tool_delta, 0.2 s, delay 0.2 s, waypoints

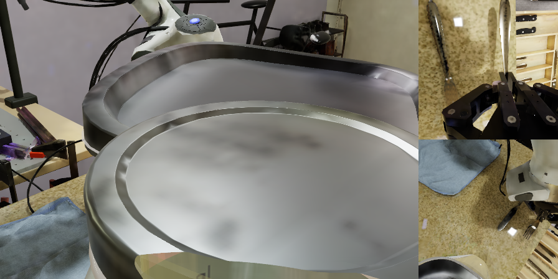R 41 474 883, 19 95 26, 72 -32 62, 8. Camera 530, 0 42 91, 100 0 0

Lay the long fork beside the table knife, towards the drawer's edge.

R497466507502501491492
